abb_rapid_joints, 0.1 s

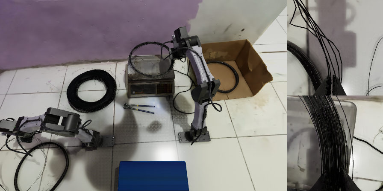R joints 14 117 132 -77 1 8, 462 -193 259, 45 10 -89, 11 -99 -6, 15. L joints 84 91 62 -31 -3 -3, 32 693 108, 1 49 -87, 100 -5 -1, 5. Camera -193 32 992, 46 -2 -89, -5 -100 0
T_ROB_R: MoveAbsJ [13.7,117.4,131.6,-76.6,0.6,7.9], vmax, fine, tool0;
T_ROB_R: g_MoveTo 15.2;
T_ROB_L: MoveAbsJ [83.9,90.6,61.5,-31.4,-2.6,-2.5], vmax, fine, tool0;
T_ROB_L: g_MoveTo 5.0;

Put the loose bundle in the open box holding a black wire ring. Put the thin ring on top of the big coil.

T_ROB_R: MoveAbsJ [13.6,116.3,133.1,-77.8,-0.2,10.5], vmax, fine, tool0;
T_ROB_R: g_MoveTo 0.0;
T_ROB_L: MoveAbsJ [80.6,84.7,65.4,-41.2,-1.0,-1.9], vmax, fine, tool0;
T_ROB_L: g_MoveTo 0.0;
